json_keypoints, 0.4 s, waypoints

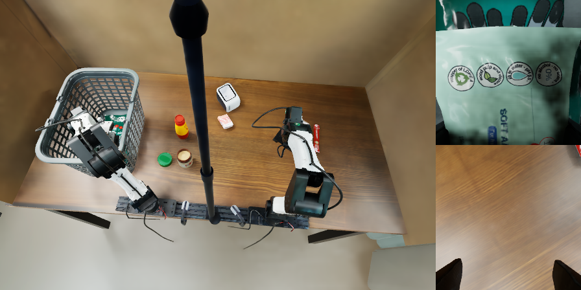R 300 -304 124, 34 -23 -91, -55 -83 0, 69. L 225 479 70, 8 3 -100, 16 -99 -2, 66. Camera -194 -28 988, 47 3 -88, 9 -100 2
{"right": {"points": [259.6, -277.3, 233.7, 324.6, -267.2, 124.0, 275.6, -341.5, 124.2]}, "left": {"points": [215.0, 474.9, 189.2, 231.8, 436.1, 68.9, 218.0, 521.0, 70.4]}}

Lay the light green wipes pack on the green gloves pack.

{"right": {"points": [260.7, -277.3, 233.9, 325.9, -267.3, 124.1, 275.6, -341.9, 124.3]}, "left": {"points": [210.9, 472.7, 181.4, 226.4, 434.9, 62.4, 212.5, 509.2, 61.0]}}
